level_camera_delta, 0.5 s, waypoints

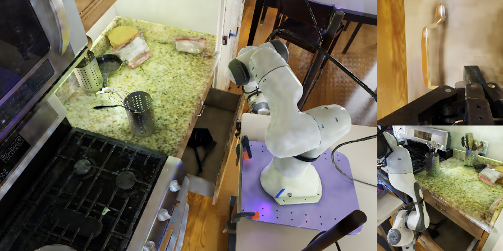R 274 1314 931, -51 86 -4, -82 -48 31, 0. Camera 1079, 0 80 60, 100 0 0

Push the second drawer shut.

R396499542516504520501
